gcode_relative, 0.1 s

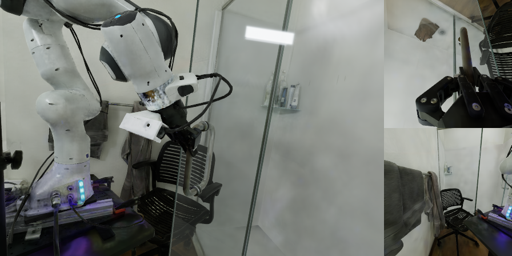R 172 -413 405, 63 -2 -78, 3 100 0, 20. Camera -206 -752 545, 73 66 -15, 68 -73 11

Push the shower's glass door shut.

G91 G1 X11.2 Y1.3 Z0.0 A0.1 B0.1 C-0.4 S0.4
